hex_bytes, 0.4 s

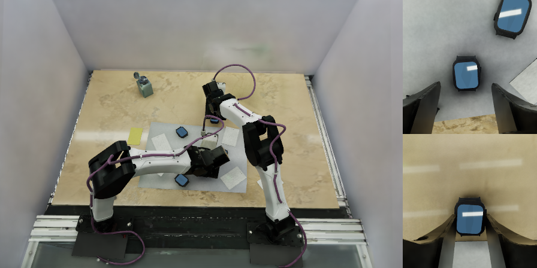R 80 943 644, 4 83 55, 100 0 -7, 41. L 25 920 379, 11 84 53, 98 0 -21, 69. Camera 966, 2 86 50, 100 -2 0

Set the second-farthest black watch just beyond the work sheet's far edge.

8087FE7F78028088029668027F68077FB8147FE329
